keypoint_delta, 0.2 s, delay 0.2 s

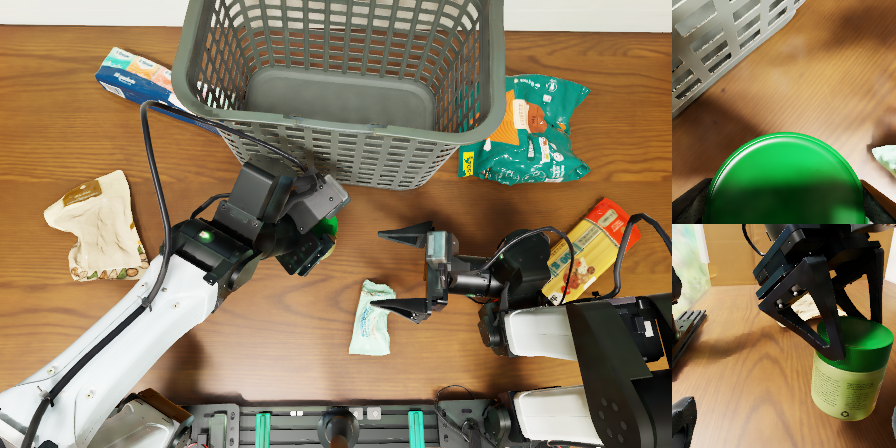R 88 649 159, -99 6 11, 11 2 99, 96. L -9 654 224, 49 78 38, 63 -1 -78, 65. Camera 788, 3 94 33, 100 -3 0

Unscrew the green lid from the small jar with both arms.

R500500500501500505500500496 L499499500475498532527497468
